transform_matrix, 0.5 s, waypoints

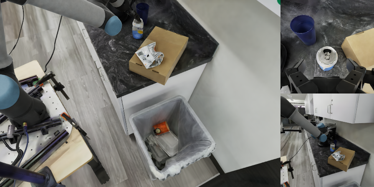R 704 146 164, 57 5 -82, 9 -100 0, 85. Camera 207 -575 781, 31 41 -86, 80 -60 0
matrix: 0.818 0.090 0.567 0.704 0.073 -0.996 0.053 0.146 0.570 -0.002 -0.822 0.164; gripper: 0.085

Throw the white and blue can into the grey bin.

matrix: 0.820 0.089 0.566 0.734 0.073 -0.996 0.051 0.146 0.568 -0.001 -0.823 0.113
